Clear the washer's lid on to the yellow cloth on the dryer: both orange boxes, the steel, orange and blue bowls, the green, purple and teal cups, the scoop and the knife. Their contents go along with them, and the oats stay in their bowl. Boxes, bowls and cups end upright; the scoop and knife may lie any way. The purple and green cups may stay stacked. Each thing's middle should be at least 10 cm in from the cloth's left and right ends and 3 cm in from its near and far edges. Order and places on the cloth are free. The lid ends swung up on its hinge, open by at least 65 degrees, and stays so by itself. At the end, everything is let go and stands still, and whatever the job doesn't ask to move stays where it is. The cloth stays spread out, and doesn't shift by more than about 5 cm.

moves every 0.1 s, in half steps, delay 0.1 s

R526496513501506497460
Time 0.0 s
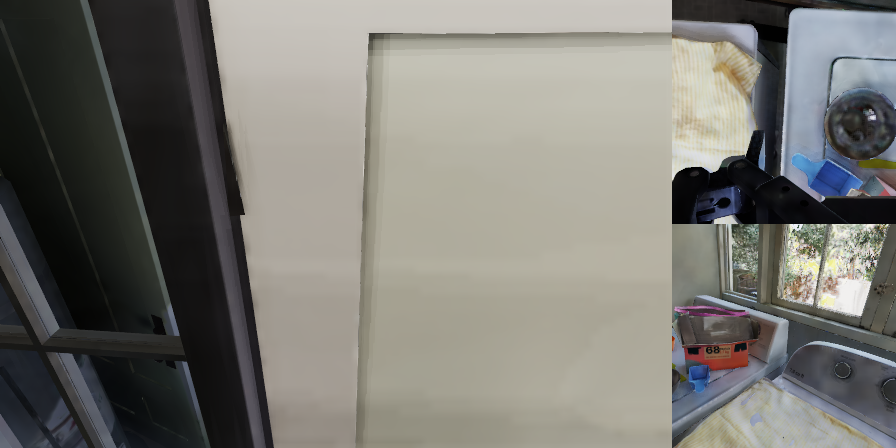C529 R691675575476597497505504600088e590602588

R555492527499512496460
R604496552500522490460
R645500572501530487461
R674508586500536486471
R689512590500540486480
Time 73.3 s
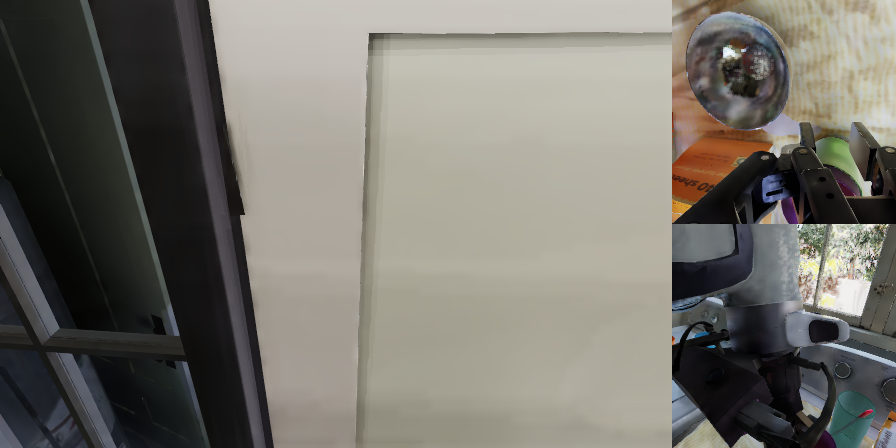C529 R694718492493596474522527594030e623597577

R572510684505464497500
R571510679505464497500
R573510678505464497500
R574508677507464495500
R577510678507466495500
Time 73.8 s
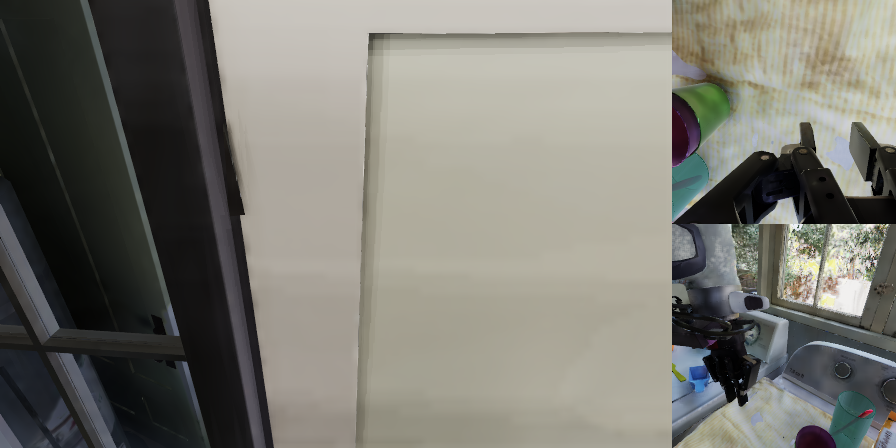C529 R708720526499597474497526597030e617597585

R579510677507466495500
R581510675505466497500
R583512676506464498500
R589516677506464498500
R594518678509464499500
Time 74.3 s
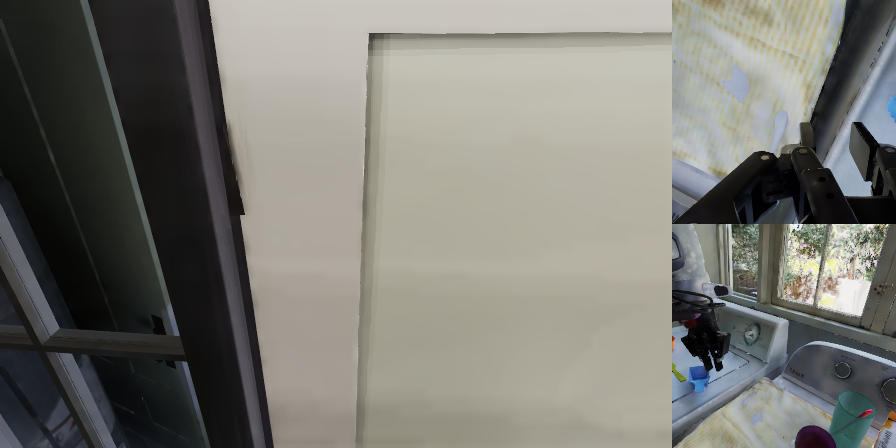C529 R719721556505597474477526594030e616597588

R601522681510466500500
R605524683510466500500
R606526684511466502500
R607528686509466503500
R609530685508464504500
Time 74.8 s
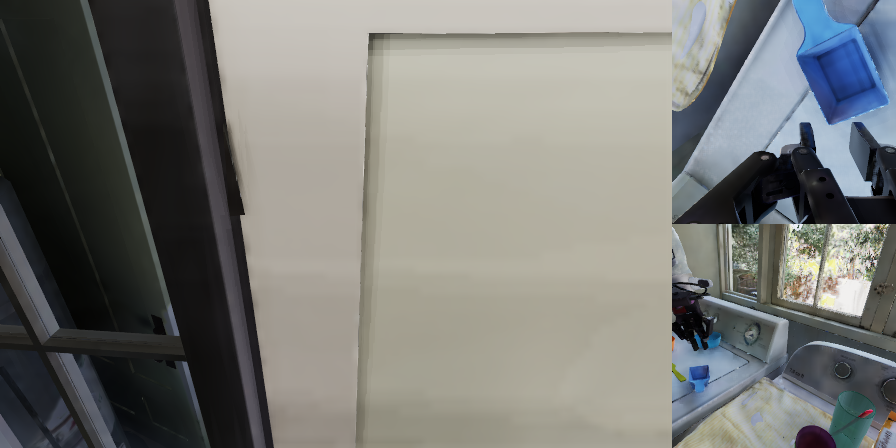C529 R734722591512597477454525585030e627597589

R608532683508464504500
R608532683506464505500
R606534684506464505500
R607536686506466505500
R602540675506468505500
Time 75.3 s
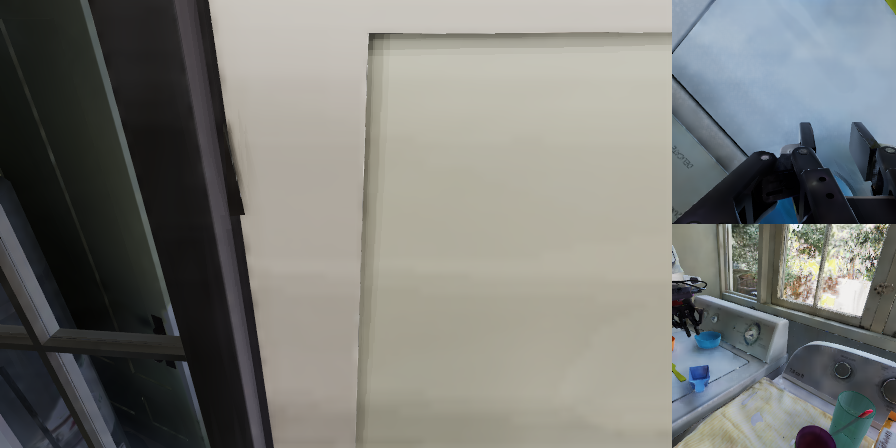C529 R748724623517597482434525571030e645602590

R597544664506472505500
R581548627506478505500
R566550595505484507500
R548540559505492507500
R537530535503496505500
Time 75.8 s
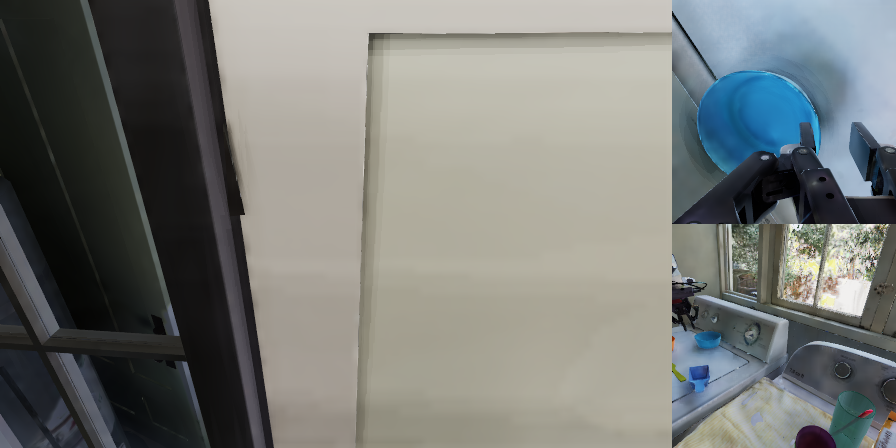C529 R760729647518597485424524560030e662610594

R526518521
R520514515
R515512514
R513512515
R511512512
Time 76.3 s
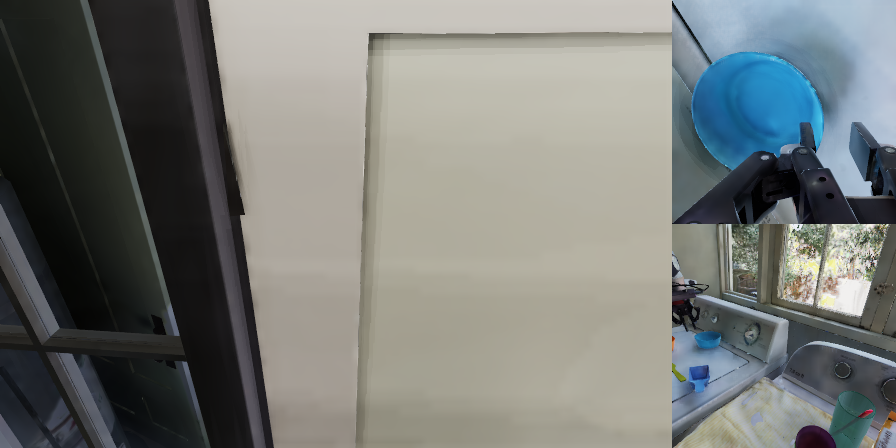C529 R762731649518597486423523560030e666613595

R508510509
R505506507
hold
hold
R497496499
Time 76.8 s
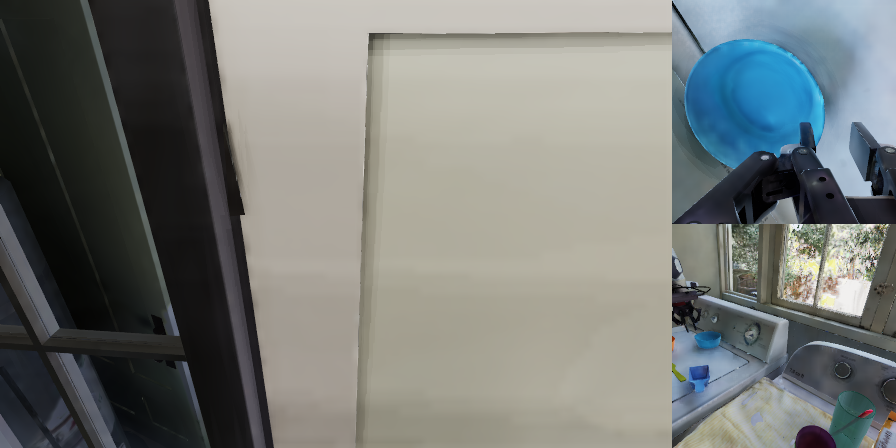C529 R764732650517598487423521560030e668615595

R496496498
R498498497
R497498495
R497498495
R497498495
R498498497
R498498497
R504524492
R512552489
R515566490
R519574492
R519566499
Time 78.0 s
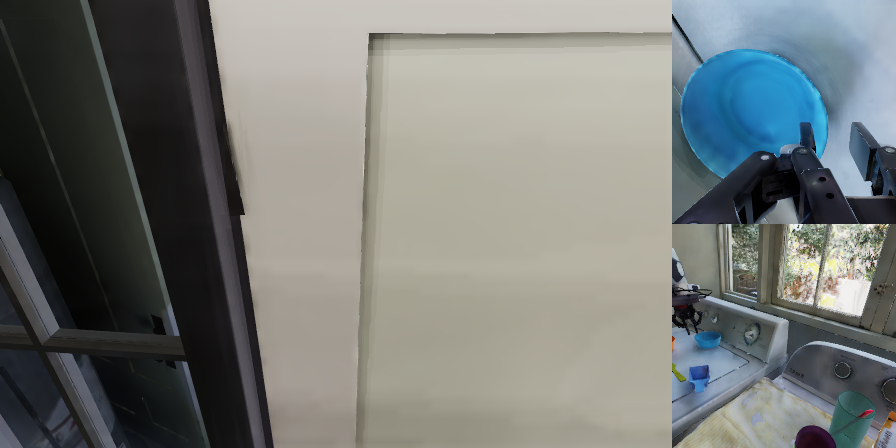C529 R764737648515598486422520559030e670616595

R518556502504500495500
R517536507503500493500
R516522509503500493500
R515514511503500493470
R515510511503502493470
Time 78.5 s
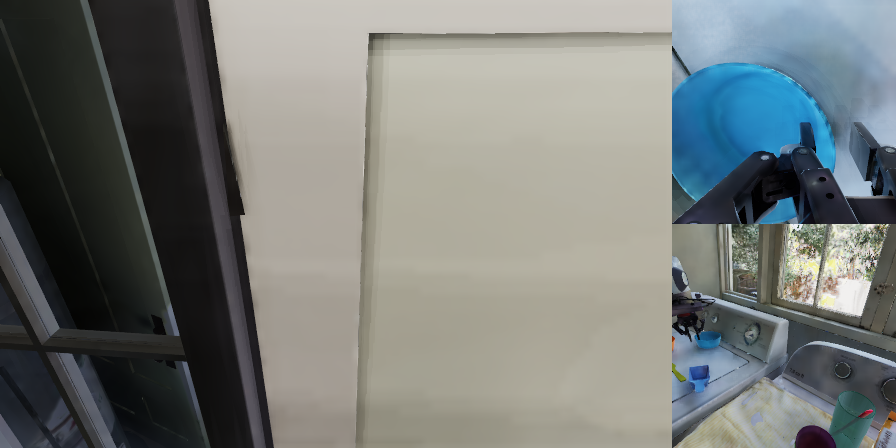C529 R764744647514598486421519559029e673619595

R515510511503502493473
R515510511503502493483
R511510509503500493493
R503514505
R499516503
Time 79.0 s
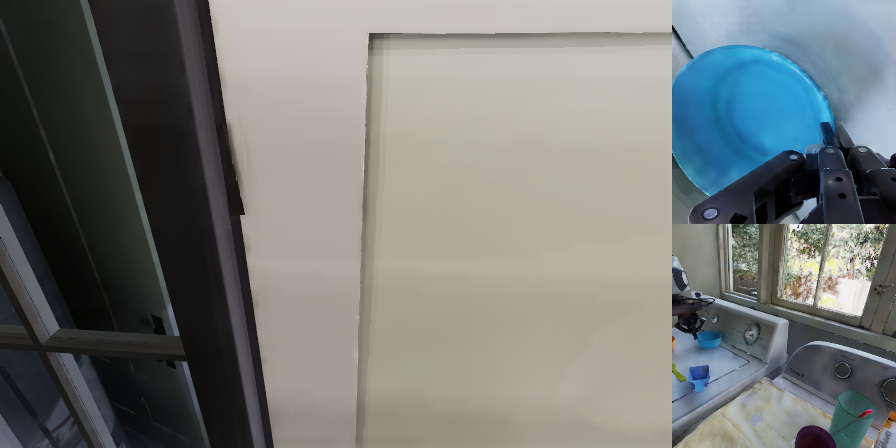C529 R766743648517598487422521559003e673619595

R498516504
R497514502
R496512501
R496512501
R496512501
R496512501
R496512501
R496512501
R496512501
R496512501
R496512501
R496512501
R496512501
R496512501
R496512501
R496512501
R496512501
R496512501
R488494496
R481478494
R454472469501504502497
R424466443501506502497
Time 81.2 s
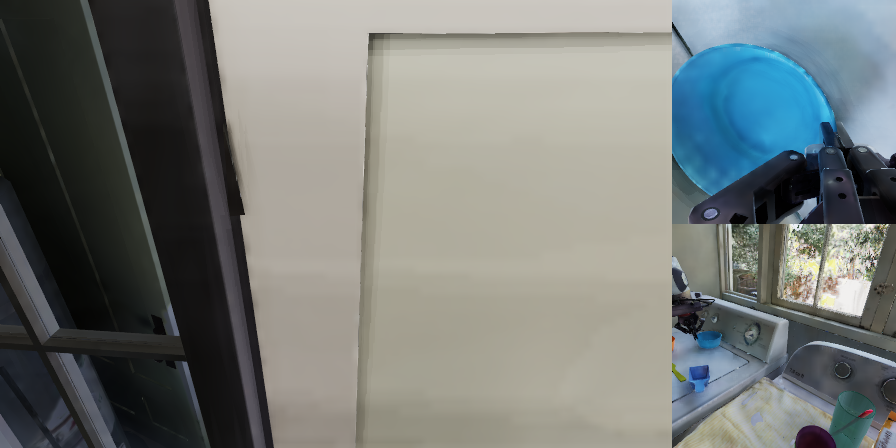C529 R766743648518598487422522559003e673619595

R415462388499518503497
R414460341499528503497
R430458308499536503497
R444456293500540500497
R455456295500540500497
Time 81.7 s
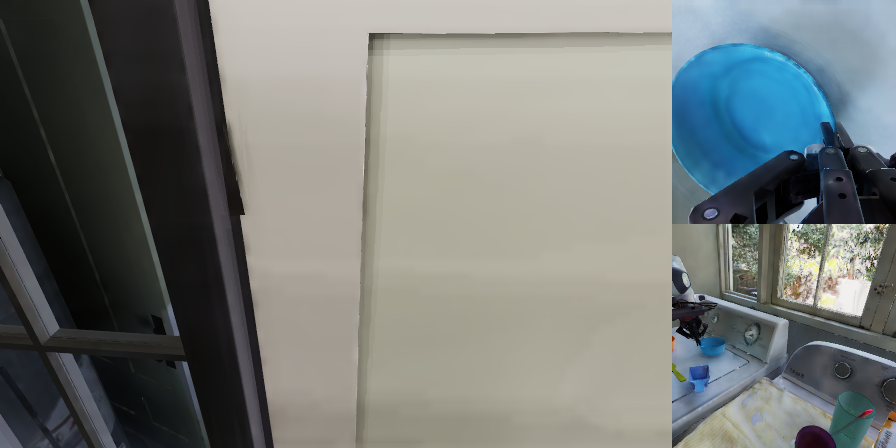C529 R758742628515598485431521569003e665612590

R460456302502540499497
R462458309502538499497
R465458313502538499497
R466460314500538500497
R468460318500538500497
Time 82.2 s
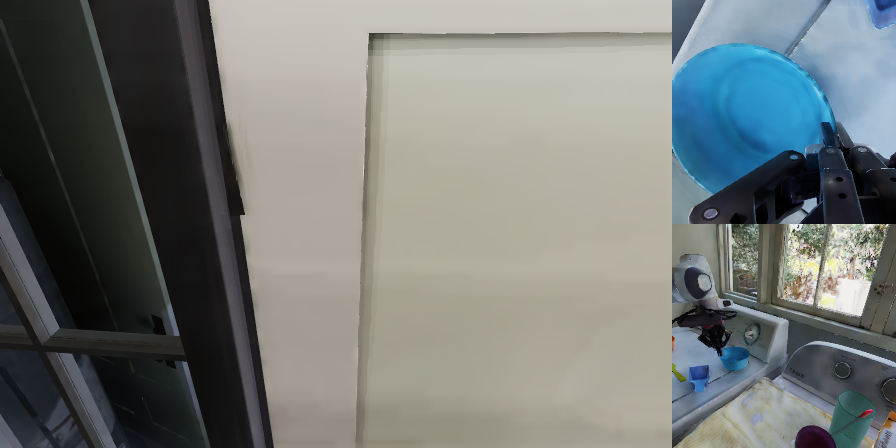C529 R755740590510598481453521585003e657606582

R469462319502536499497
R470464321502536499497
R472464322503536501497
R476464325503536501497
R481464326503536501497
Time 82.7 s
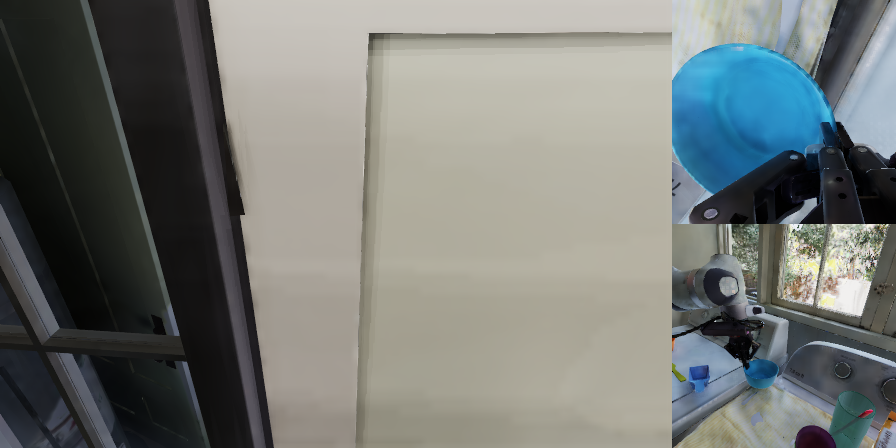C529 R752737553505597478477522595003e654605575

R486466325503538501497
R490476339504536502497
R492486352505532504497
R496508386506524505497
R498526416506518505497
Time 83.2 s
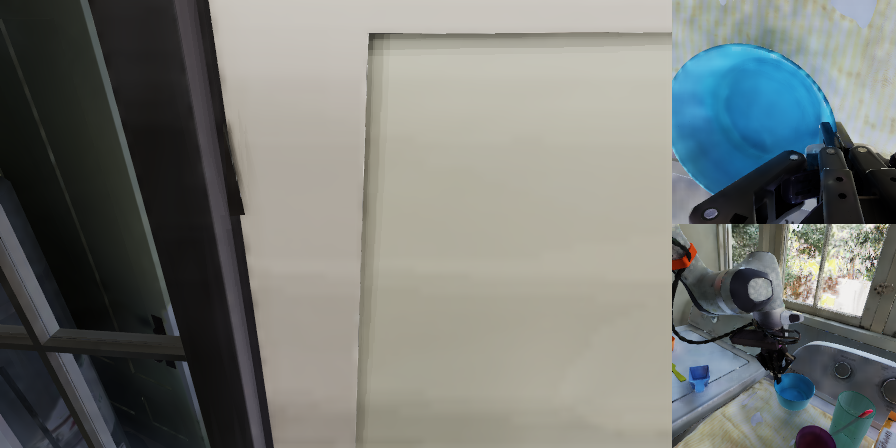C529 R749735520503597477501523597003e655607568

R499536457505510507497
R501536484506504505497
R504530502505502504497
R503524505
R503510505
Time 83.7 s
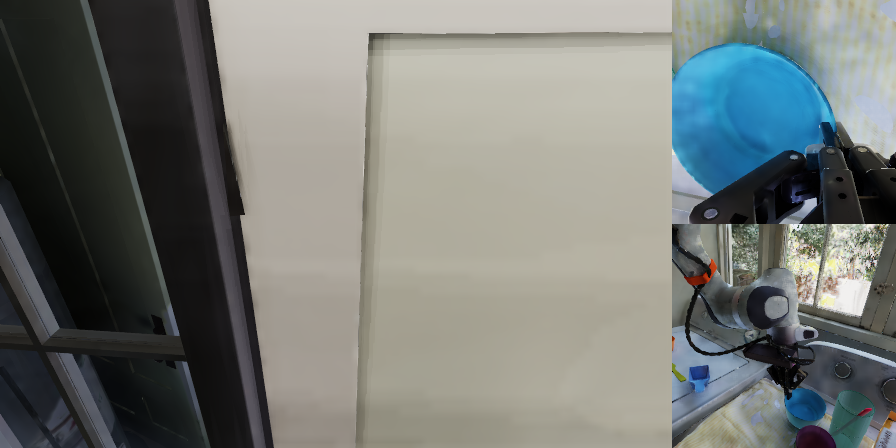C529 R748742512499597478506522597003e660611563

R502510506
R502510506503500501517
R502508506503500501517
R502508506503500501515
R502500503503500501506
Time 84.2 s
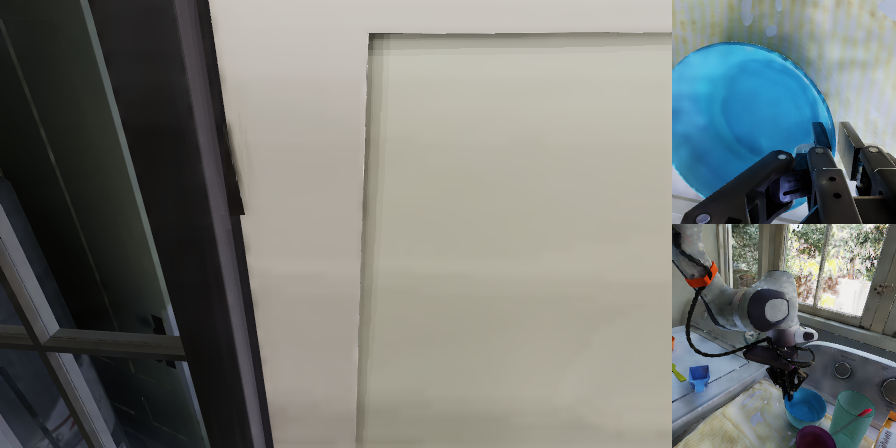C529 R748744512498598478506522597017e661612563

R504492502
R504488502
R502488503
R498492504
R495494503
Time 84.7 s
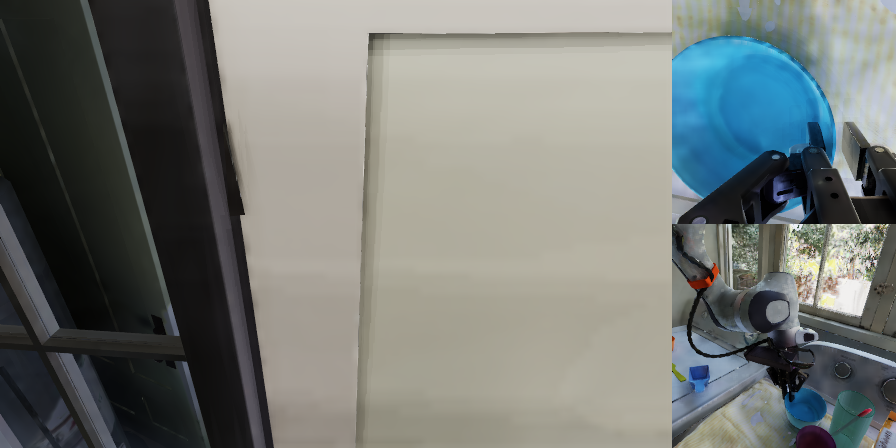C529 R749744512499598478507522597020e661612563

R492496503
R491496501
R491496501
R493494500
R494494502
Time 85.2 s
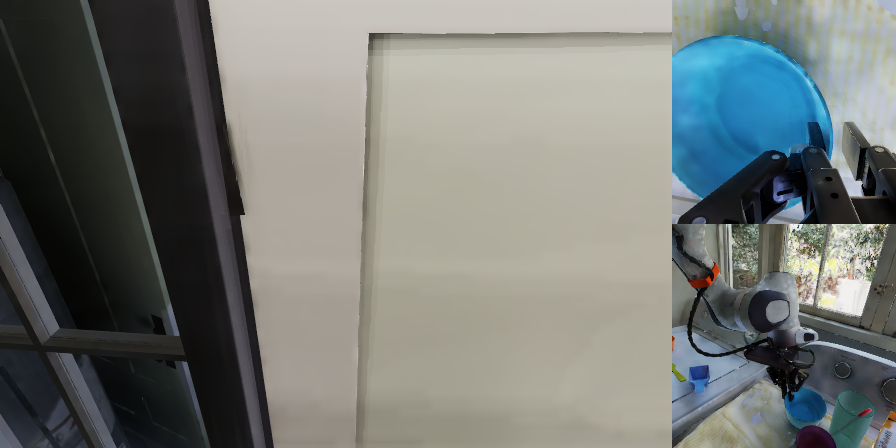C529 R749744513499598479507521598020e661612562

R496496501
hold
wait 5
R498474508
R499444513
R500396517
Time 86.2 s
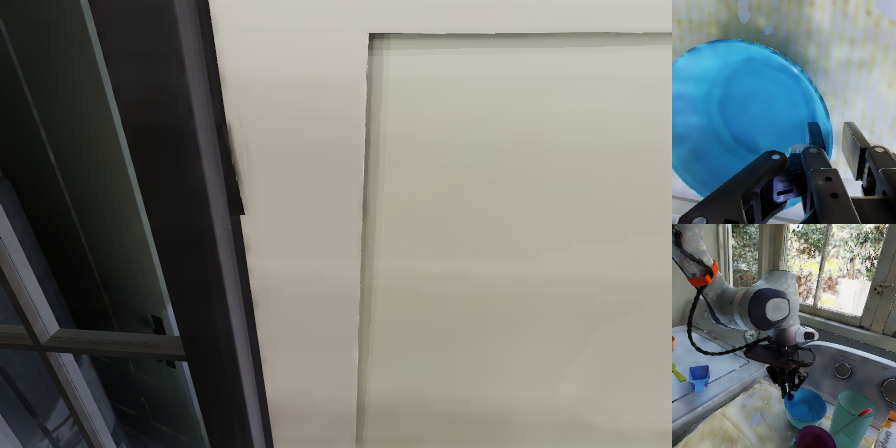C529 R748742513498598479506521598020e660611563

R500356517
R497360558503496498510
R495380598506492498510
R493430644512486499507
R486470673513484501500
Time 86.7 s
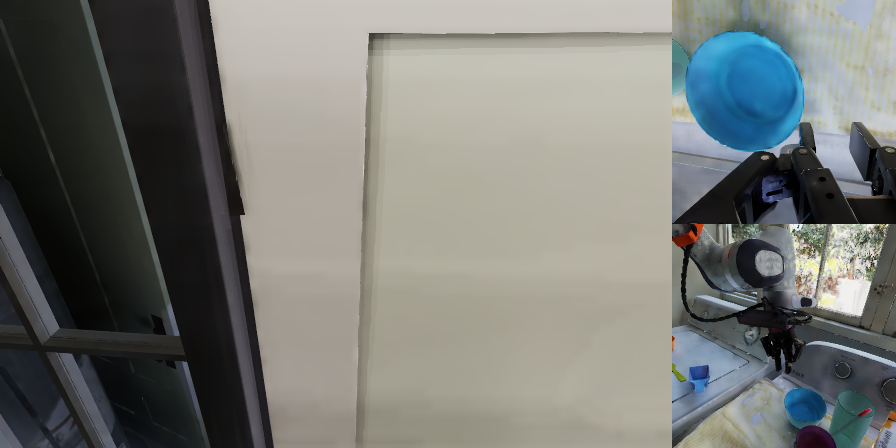C529 R749721522499598482504518598030e649604570

R483500682516482501500
R480514682516482501500
R482516678516482501500
R485516674514482500500
R486514673514482500500
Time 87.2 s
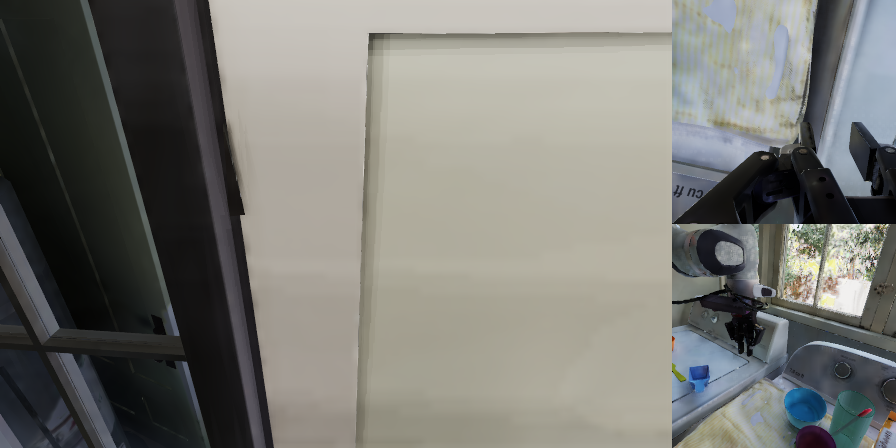C529 R747720554499600492494508599030e643601578

R489512673514484500500
R492512674513484498500
R493512673515484497500
R496512673515486497500
R499514674516486499500
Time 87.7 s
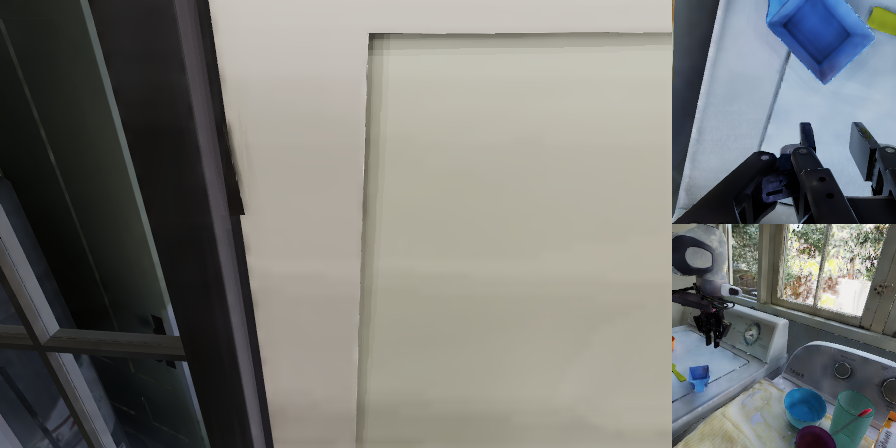C529 R743723592496600503480496598030e641600584

R504516675516486499500
R508520677516486499500
R513526681516488499500
R520530683517490500500
R525534673516492501500
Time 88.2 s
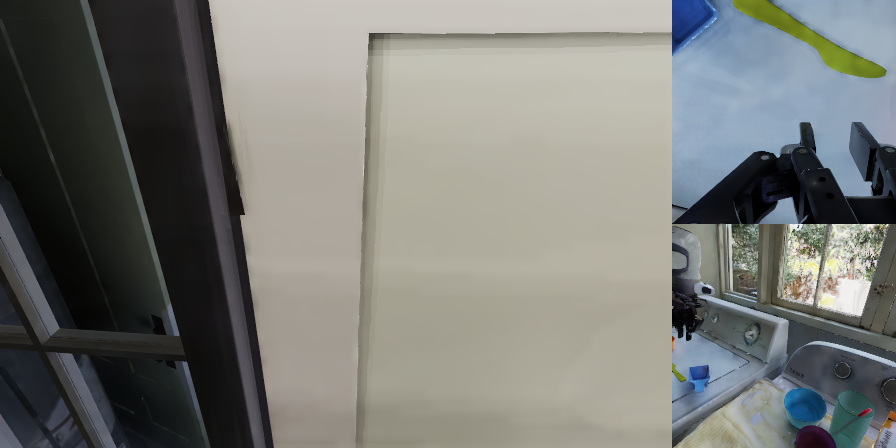C529 R738725625494599512467487594030e643601588

R527536659516492501500
R531538622513496501500
R534540591512500499500
R533532555509504499500
R533522533506506498500
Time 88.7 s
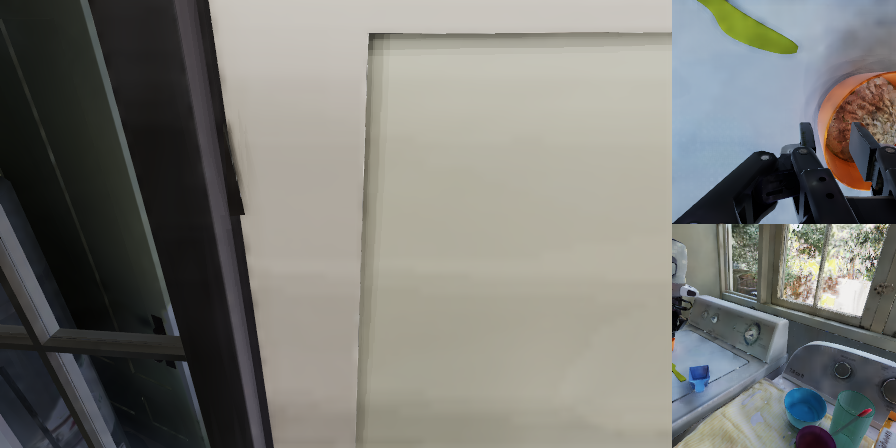C529 R736730648490598518460480590030e651604591

R532512522503506498500
R530506518502506496500
R529504517502506496500
R527506515502506496500
R524508513501506497500
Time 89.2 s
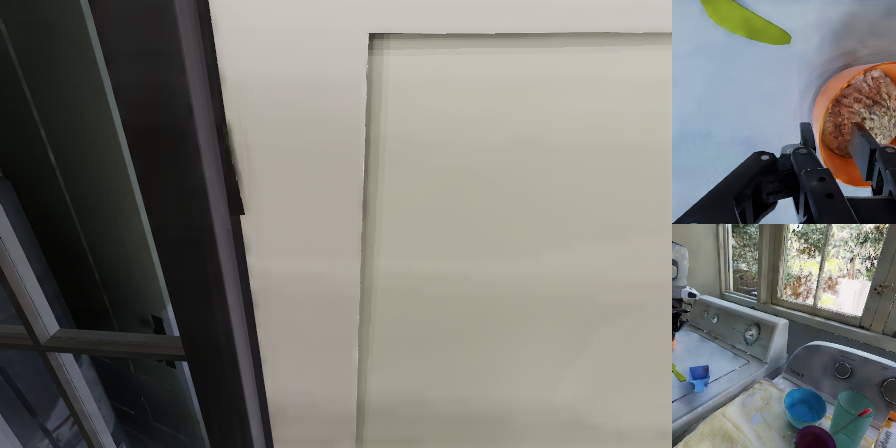C529 R738731650490598519461478589030e654605591

R516508509
R511506502
R506504498
R503500493
R500498493
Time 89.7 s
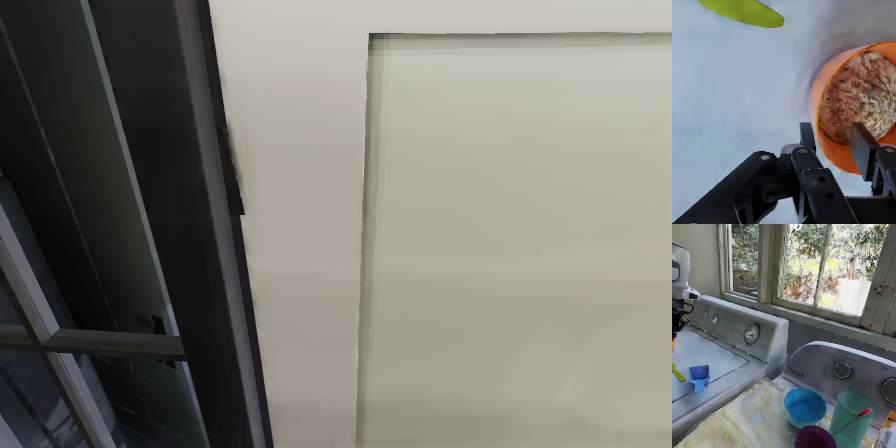C529 R741732652491597521463478590030e656606592

R498498494
R498498497
R498498497
R498498497
R498498497
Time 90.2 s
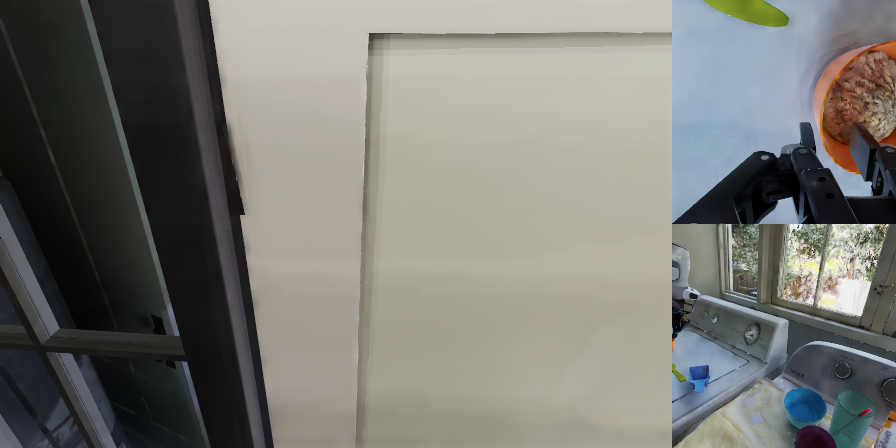C529 R741732651492598520463479590030e657607592

R498498497
R496498498
R496498498
R496498498
R496498498
R498524504
R501552509
R501566512
R500574514
R499566513
R498556511
R498538508
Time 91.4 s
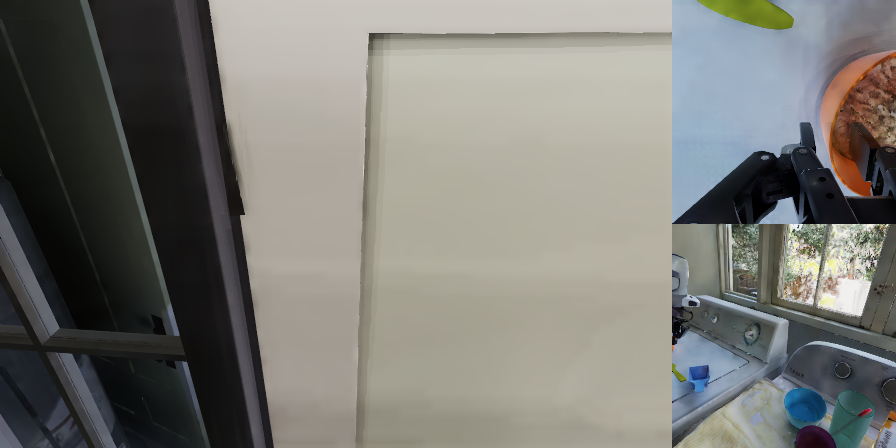C529 R740740652492598519462479590030e661609593

R499524506
R501516504502500499470
R502512503502500499470
R502512503502500499474
R501512502501500502483
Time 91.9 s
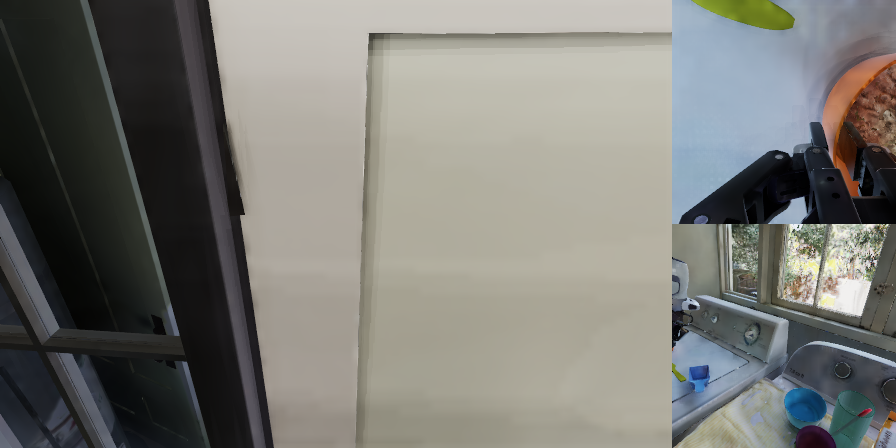C529 R740743653492598519462479590012e662610593

R499510503501500502493
R501510502
R501510502
R501510502
R501510502
R501510502
R501510502
R501510502
R501510502
R501510502
R501510502
R501510502
R501510502
R501510502
R501510502
R501510502
R501510502
R501510502
R501510502
R499510503
R501510502
R501488502
R501464502
R498424494501502502497
R495384486501504502497
R480374429501520502497
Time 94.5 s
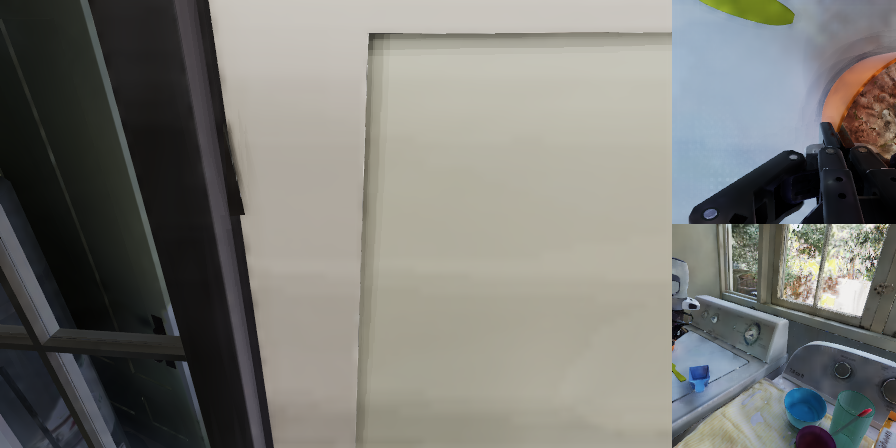C529 R741743653493598520462479590004e662610593

R463378377501534502497
R445408329501544502497
R430436301499550503497
R421456295499550503497
R420466300501552502497
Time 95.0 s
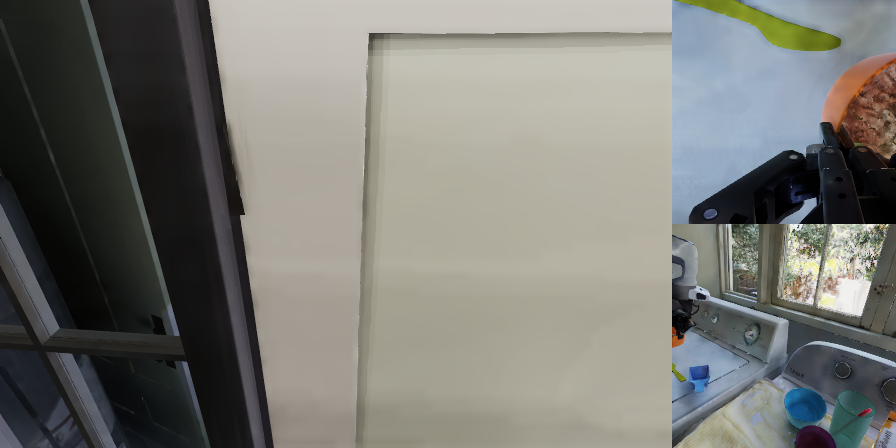C529 R739728629497598521485479597003e645601589

R421470309502552499497
R426470313502552499497
R431472317502552496497
R435472319502552496497
R439474321503552493497
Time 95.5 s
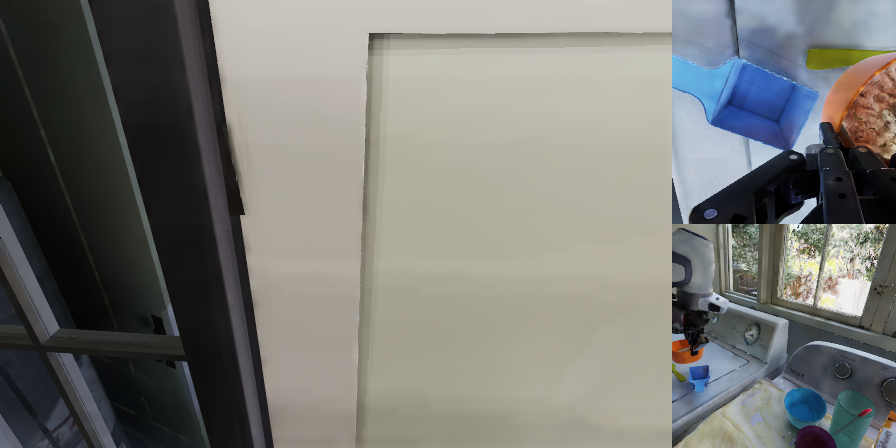C529 R728728591502598520520480596003e630597585

R442474321503552493497
R444476322503552493497
R449478321501552494497
R450478320501552494497
R452480319499552496497
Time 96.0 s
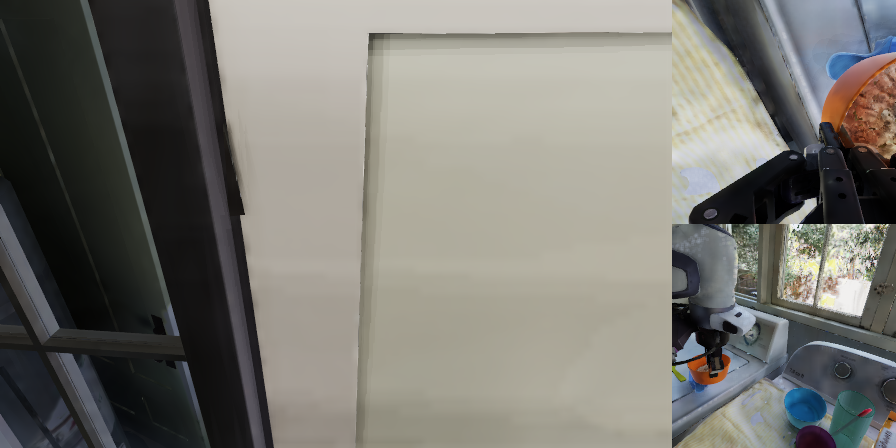C529 R720727559509598519548479585003e623597583

R453486321499552498497
R459492322499550498497
R470504338500546500497
R478516352500542500497
R490544395500530500497
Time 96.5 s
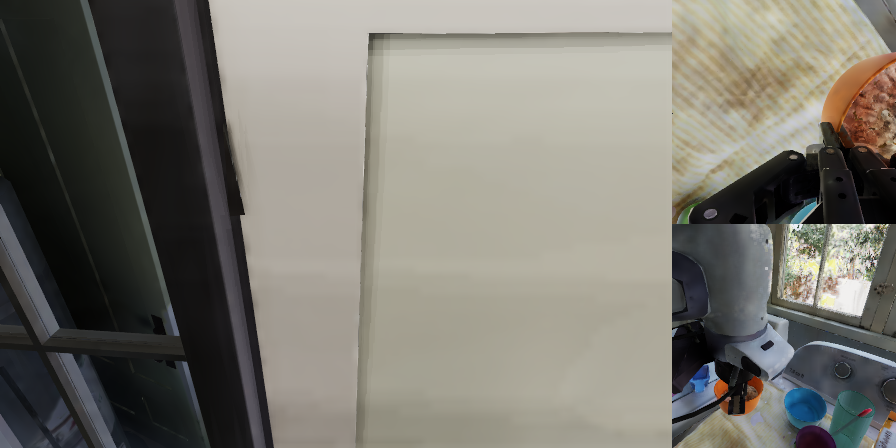C529 R709727522517598514575479563003e624597577

R501570431500520500497
R510570469502510499497
R514560488
R517542496
R519528499
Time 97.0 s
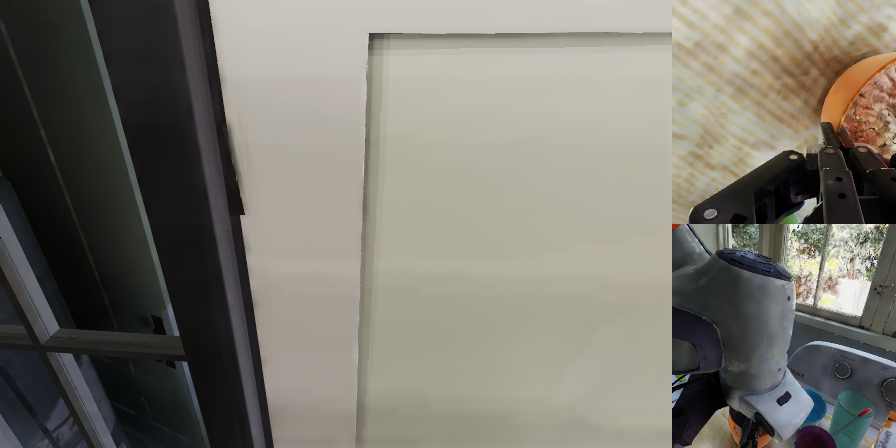C529 R705740511516598511582481554003e634599569

R518516502
R515514504
R513514505501498497517
R513514505502498499517
R512512506502498499515
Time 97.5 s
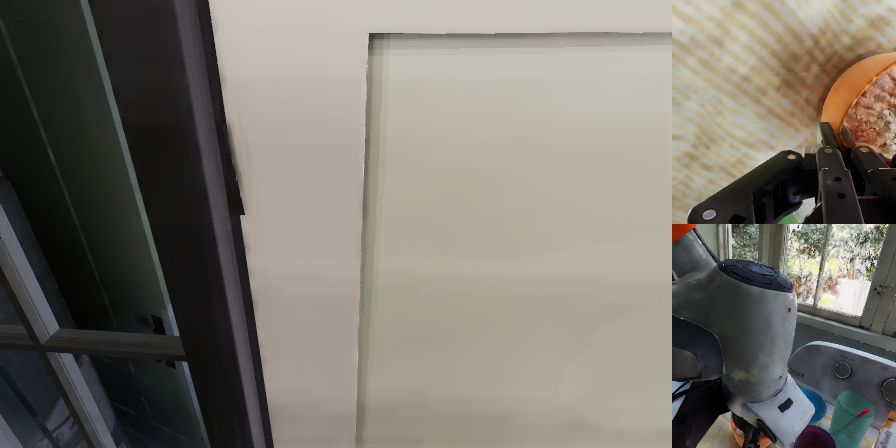C529 R706742511517598511582480554010e636600568

R513504505502498496506
R514494503
R512488499
R506488498
R502492499
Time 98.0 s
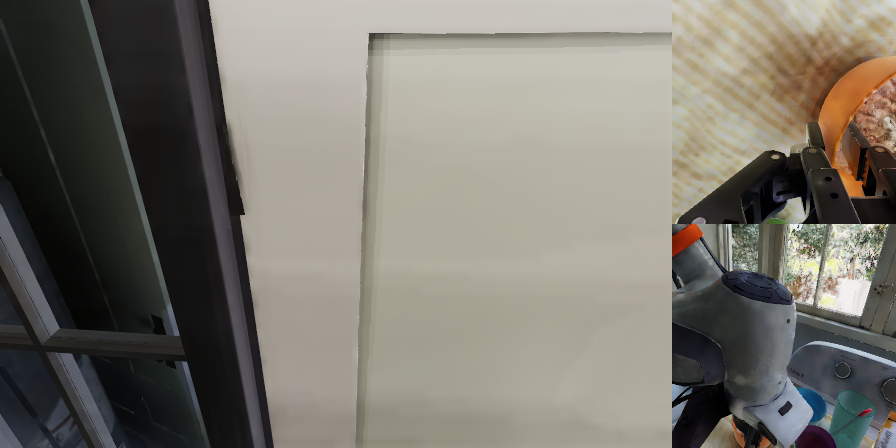C529 R708743512518598511581479554021e638601567

R498494501
R497496502
R495496503
R495496503
R495496503
R495496503
R496496505
R496496505
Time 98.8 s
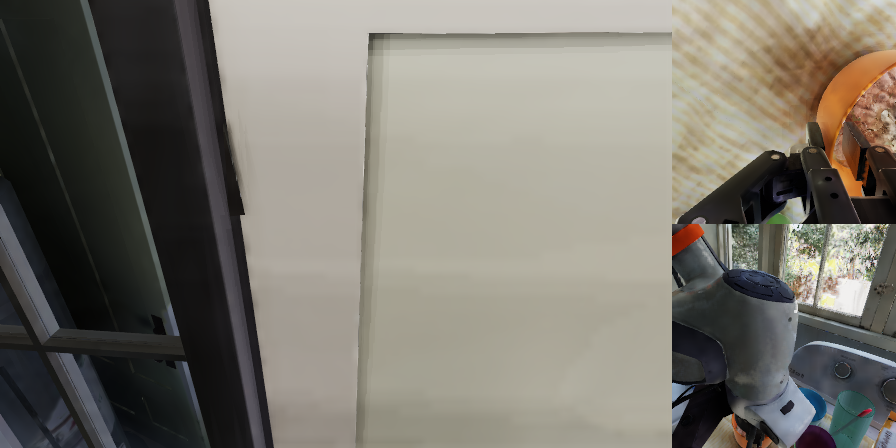C529 R708743511518598511581479554021e638601567

R496498505
R498498504
R497500502
hold
hold
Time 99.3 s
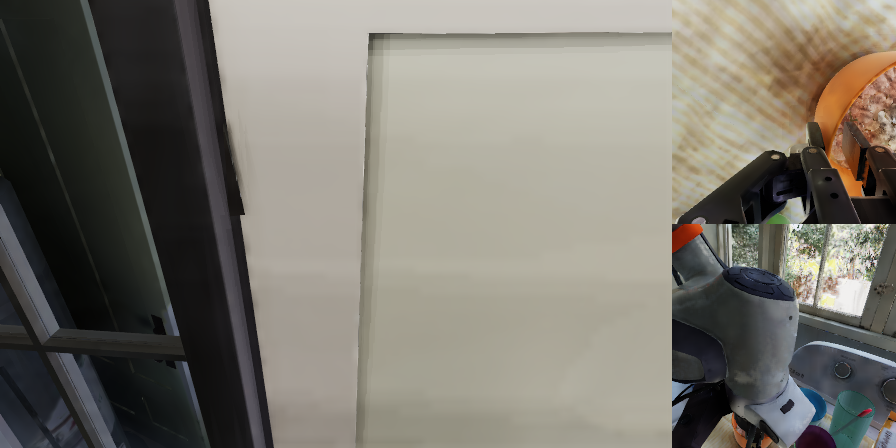C529 R708742511518598512581478554021e638601567

hold
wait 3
R495472496
R490444492
R489422505498490501530
R489408515495480503530
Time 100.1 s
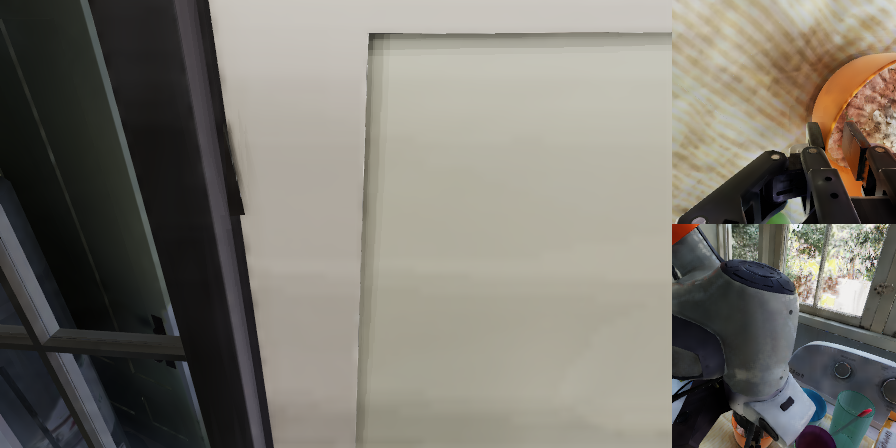C529 R707739512519597513580477555022e635600569

R495428542493460505527
R501454565492444506517
R507480583490432507508
R510496591490426507500
R511502592489422508500
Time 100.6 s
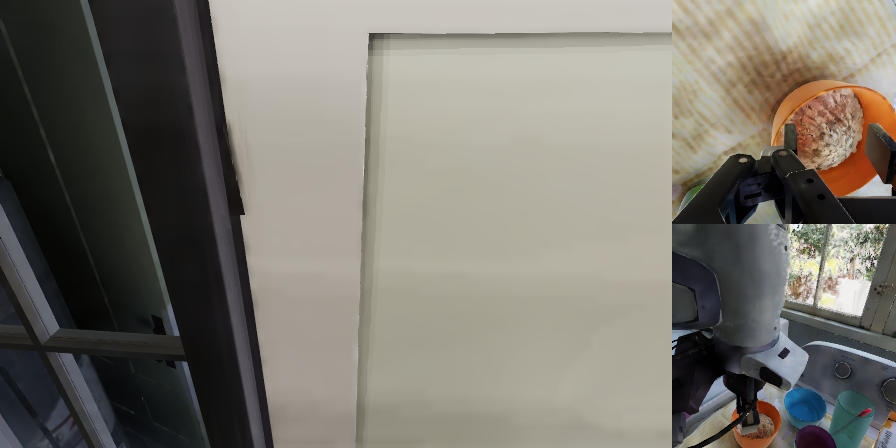C529 R708728521514598514561480577050e626597576

R511502590489422505500
R512498587489422505500
R512496584488422504500
R512496584488420504500
R512496584488420501500
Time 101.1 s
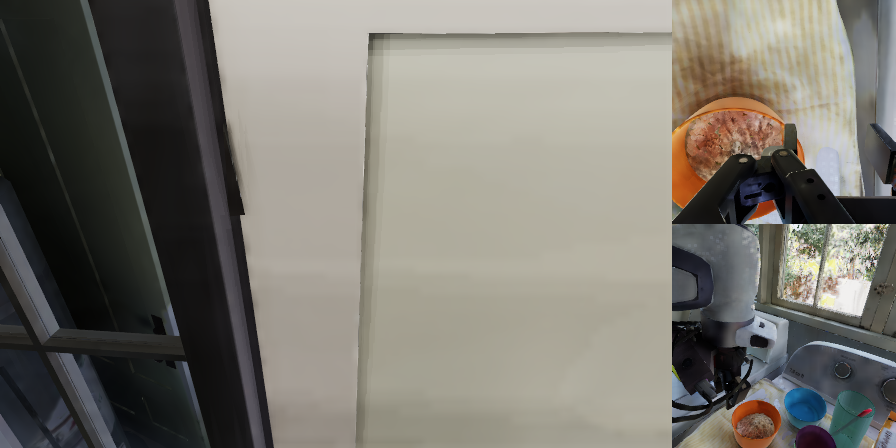C529 R710729538504599513517486598050e624597580

R513496586488420501500
R512494584487420499500
R515494585486420497500
R515494585488420496500
R517496583489422495500
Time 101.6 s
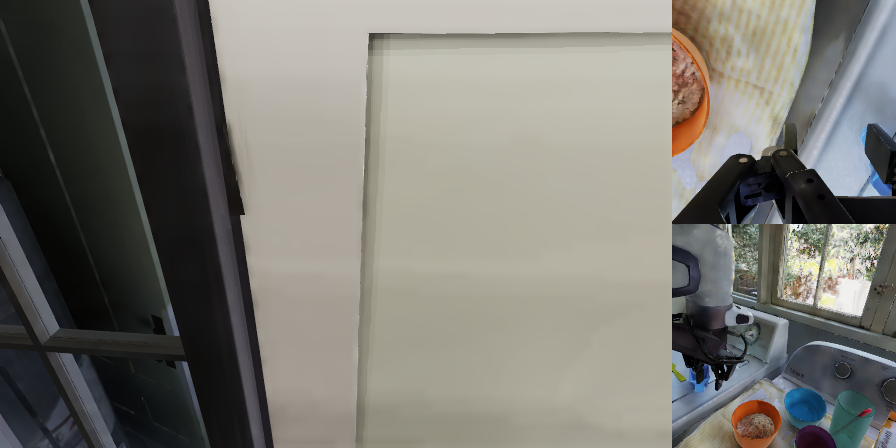C529 R713728555499600509468492594050e621597583

R518498582488422494500
R520502574488428494500
R521506568488432494500
R521514551490448492500
R520520535493460493500
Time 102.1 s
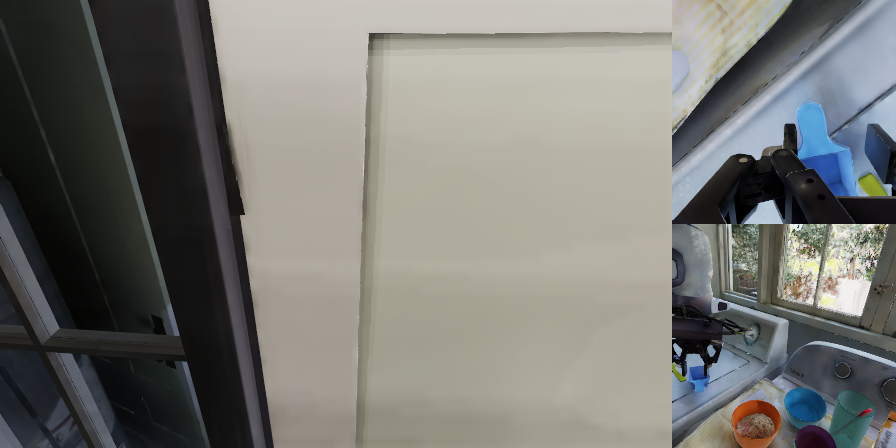C529 R714728570497600504429496571050e619597585

R517518517495476493500
R518514505495486493500
R520510501495492493500
R520508501497494495500
R520508501497496495500
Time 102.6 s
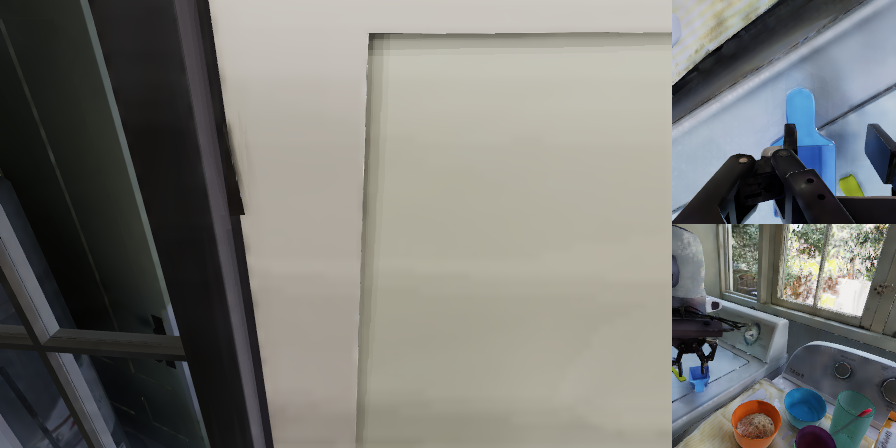C529 R714730574498600502421497562050e619597586

R520508501497496495500
R516508501
R510508500
R506506498
R503502498
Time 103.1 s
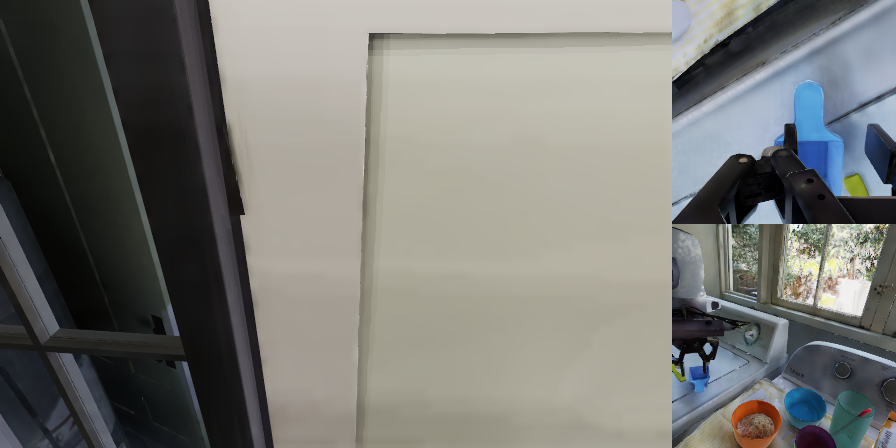C529 R716731574500600501419500559050e621597585

hold
R503496501
R503496501
R503496501
R503496501
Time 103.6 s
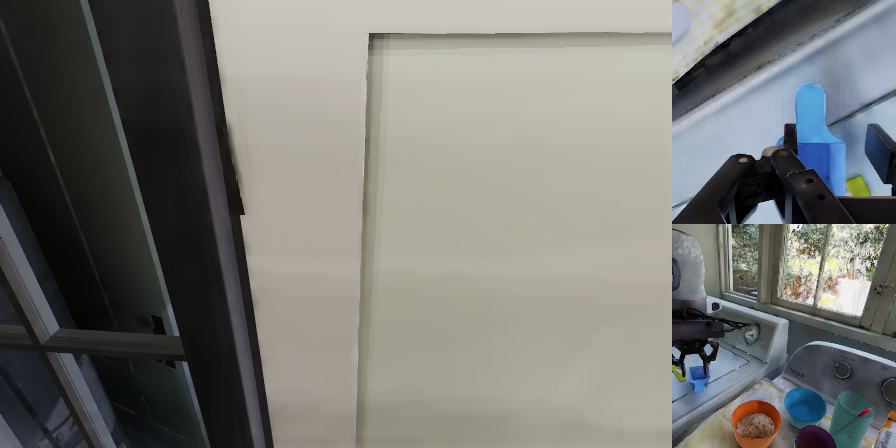C529 R716731574500600501420500560050e621597585

hold
hold
hold
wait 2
R502518492499494503500
R506536484499488503500
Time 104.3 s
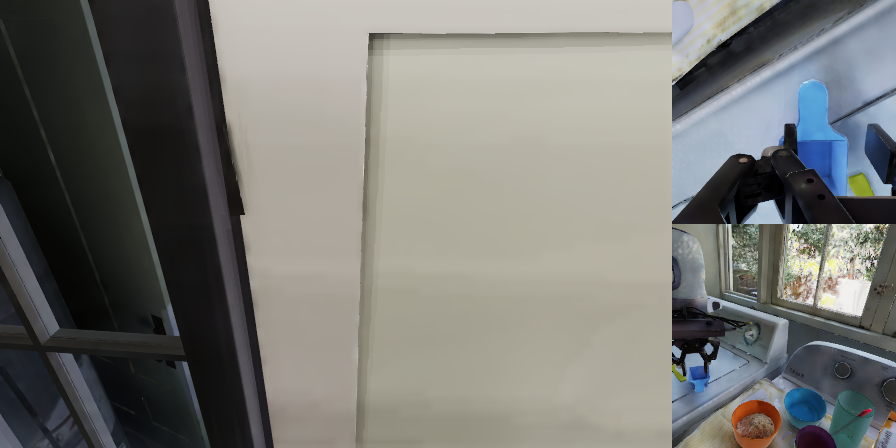C529 R717731574501600500420500560050e622597585

R509554484499488503500
R514564488500490500500
R511560492502494499500
R508552494
R504540495
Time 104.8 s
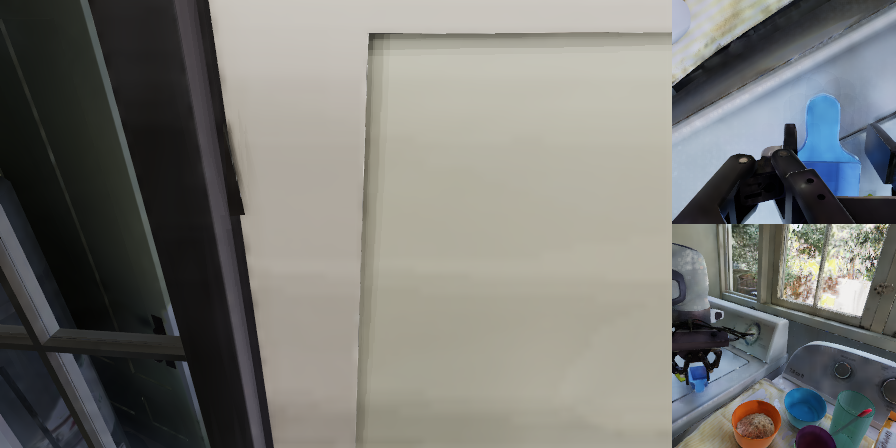C529 R717738572500600500418500558050e628597583

R499532496
R499522496
R499514496
R498508494500496500460
R498504494499496498460
